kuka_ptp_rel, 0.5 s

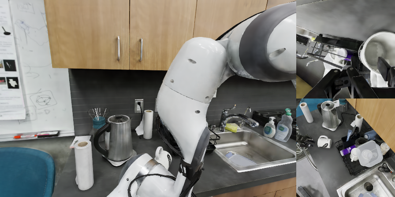R joints 46 37 -2 -123 -66 105 144, 455 136 73, 40 -84 -36, 82 51 -27, 41. Camera 65 506 549, 79 -55 -25, -56 -82 4

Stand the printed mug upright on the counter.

PTP_REL {A1 -1.95, A2 0.95, A3 -1.98, A4 -1.11, A5 -4.11, A6 3.28, A7 2.00}
GRIP(34.8)
